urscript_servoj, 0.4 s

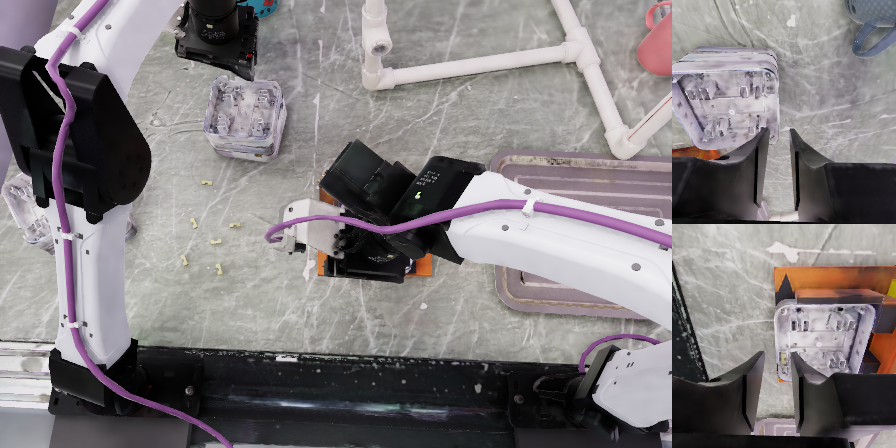R joints 56 96 63 -40 -11 -33, 171 -22 67, 0 36 -93, 100 1 0, 30. L joints -17 135 128 -80 -12 -102, 459 168 107, 13 18 -98, 99 -9 11, 23. Camera -2 7 706, 34 3 -94, 3 -100 -2
servoj([0.9835, 1.6740, 1.0942, -0.6900, -0.1999, -0.5706]) # right
rq_move(165) # right
servoj([-0.2896, 2.3492, 2.2391, -1.4031, -0.2137, -1.7789]) # left
rq_move(187) # left

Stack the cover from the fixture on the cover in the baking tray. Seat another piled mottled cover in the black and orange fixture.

servoj([0.9732, 1.6857, 1.0365, -0.6198, -0.2030, -0.5808]) # right
servoj([-0.2841, 2.5096, 2.4732, -1.5623, -0.2034, -1.7641]) # left
rq_move(167) # left
